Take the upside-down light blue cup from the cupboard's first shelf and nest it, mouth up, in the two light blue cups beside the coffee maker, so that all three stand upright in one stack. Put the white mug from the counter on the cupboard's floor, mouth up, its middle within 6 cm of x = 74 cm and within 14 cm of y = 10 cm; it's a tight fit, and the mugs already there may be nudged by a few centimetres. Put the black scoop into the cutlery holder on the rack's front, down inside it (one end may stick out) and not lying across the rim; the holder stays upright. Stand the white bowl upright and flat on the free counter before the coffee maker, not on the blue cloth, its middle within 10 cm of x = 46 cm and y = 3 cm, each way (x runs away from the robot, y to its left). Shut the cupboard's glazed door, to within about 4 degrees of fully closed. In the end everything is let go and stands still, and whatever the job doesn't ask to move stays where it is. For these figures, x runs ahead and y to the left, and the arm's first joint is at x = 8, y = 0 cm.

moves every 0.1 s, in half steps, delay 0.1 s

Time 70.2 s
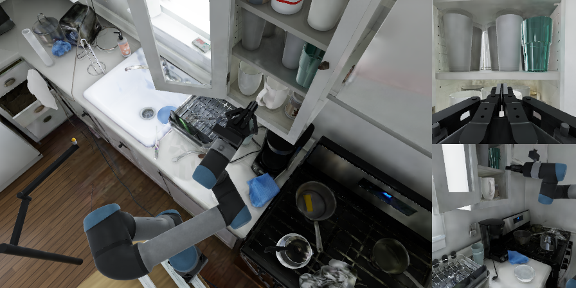C562 R536687387556479580582500442001

R504502502
R504502502
hold
hold
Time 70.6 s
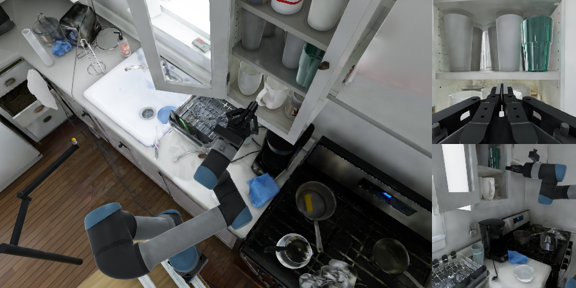C562 R536687387556479580582500443001

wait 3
R498502504
R498514516500498500499
R497536536502494498499
R493564560502488498499
R484594584504482498499
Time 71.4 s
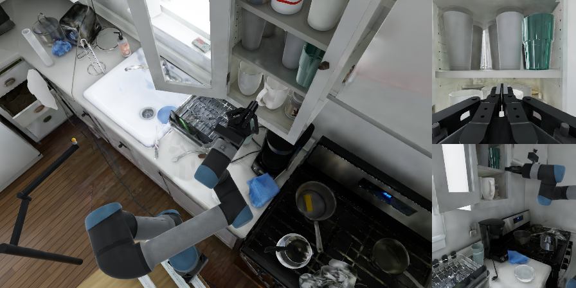C562 R537689389555479581583500444001

R470624605506478496499
R451652621506474496499
R427676630508470496499
R401694630508468496499
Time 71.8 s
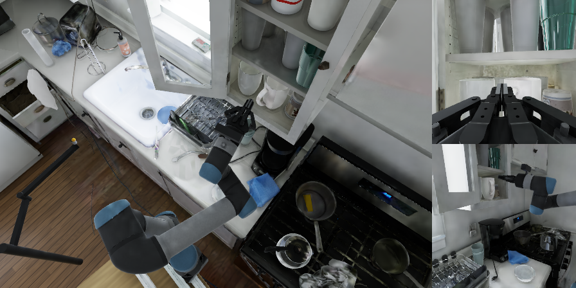C562 R534702401548477585587500451001

R414654600506474498499
R392664593506472498499
R372670581508472498499
R346686576508468498499
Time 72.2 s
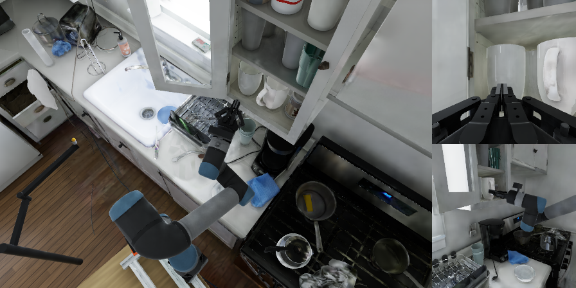C562 R523723414537473589592500462001

R371648555508476498499
R357652541508474498499
R351648527508474498499
R340650516508474500499
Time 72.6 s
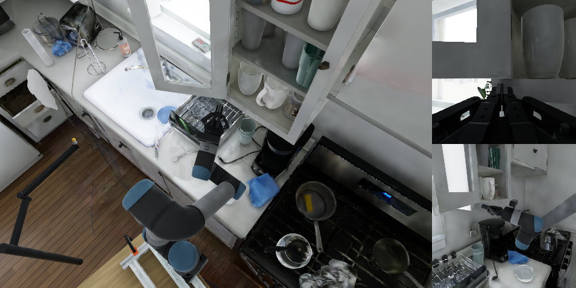C562 R507742422526470592596500472001

R338646504506474500499
R348630494506476500499
R370606487504480500499
R404578484504486500499
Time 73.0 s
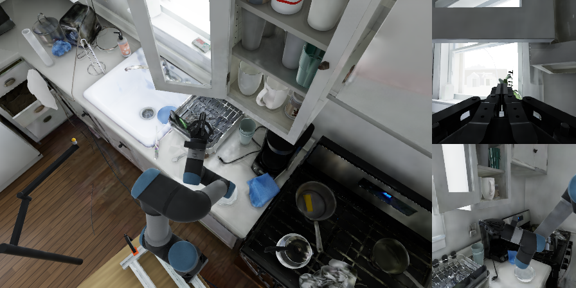C562 R488759424516467593598500483001

R436550487502490500499
R464530491
R480516494
R490510496
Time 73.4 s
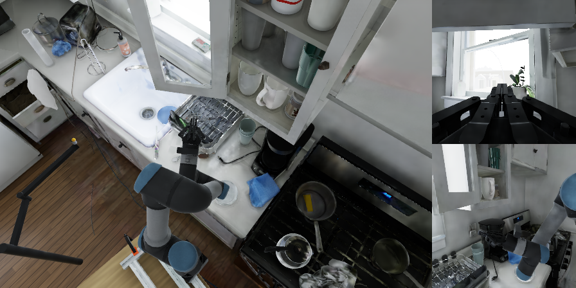C562 R479766422512466593599500488001

R494506498
R496504498
hold
hold
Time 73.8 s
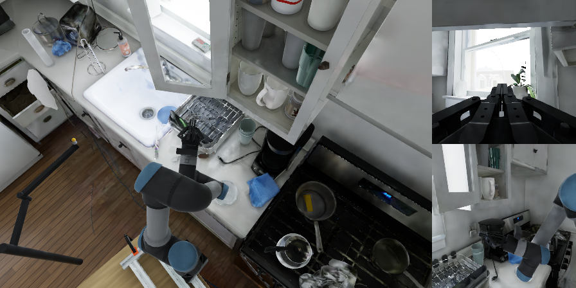C562 R478767422511466593599500488001

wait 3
R507472526512500500499
R511446550524498497499
R516420574534498497499
R518402588542496495499
R520392596546496495499
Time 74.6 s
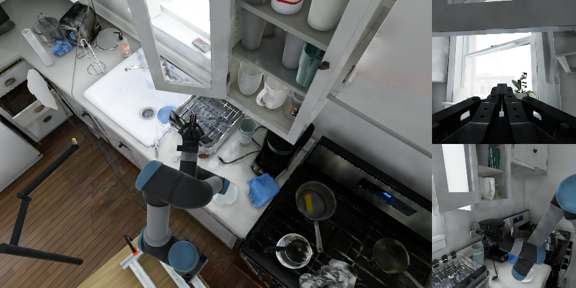C562 R479762427510459591599500489001

R520388600546496495499
R520388594544496495499
R518390590542498497499
R516398572532498497499
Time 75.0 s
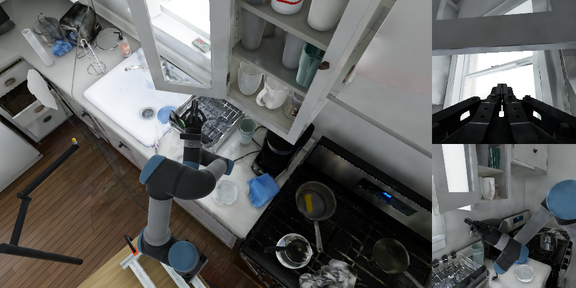C562 R481750438508443582600500491001

R513406556524498497499
R509412540514500500499
R507418530508500500499
R502438508
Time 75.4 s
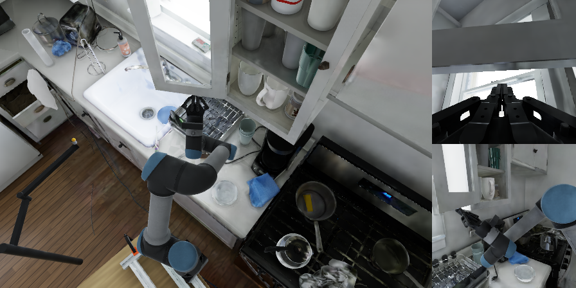C562 R483738446506435575600500492001

R498454486
R495470470502502500499
R493480464
R495486458502506500499
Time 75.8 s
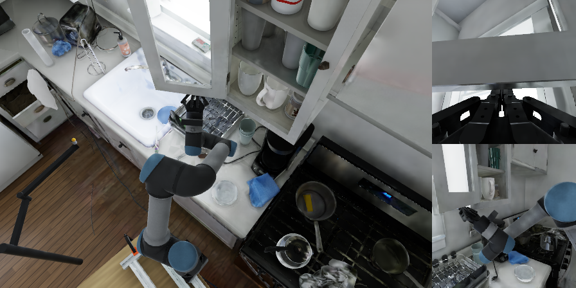C562 R483733446507434575600500492001

R495490454502506500499
R495490450502508498499
R495490452502506498499
R497490450502508498499
